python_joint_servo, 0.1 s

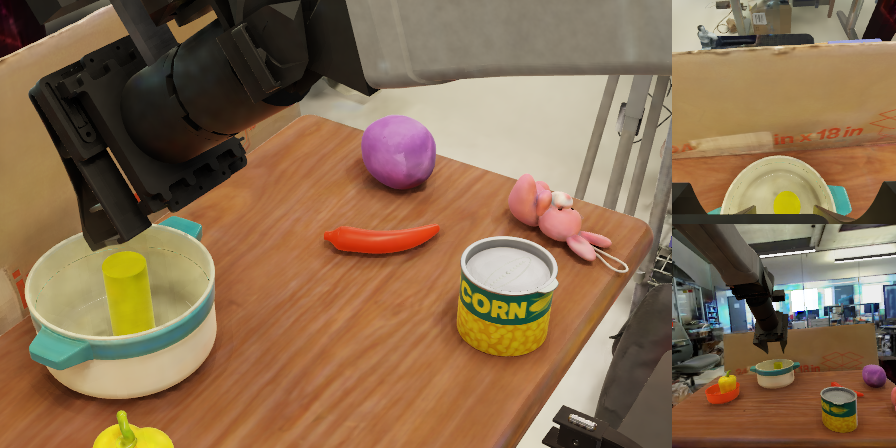R joints -1 137 120 -21 0 0, 629 -6 107, 79 -1 -62, -2 -100 -1, 50. Camera 198 367 494, 48 -66 -58, -81 -58 0
arm.servo_j([-0.010, 2.393, 2.086, -0.358, 0.004, 0.008])
arm.gripper.move(0.050)

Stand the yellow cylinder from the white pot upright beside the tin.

arm.servo_j([-0.013, 2.518, 2.209, -0.405, 0.006, 0.000])
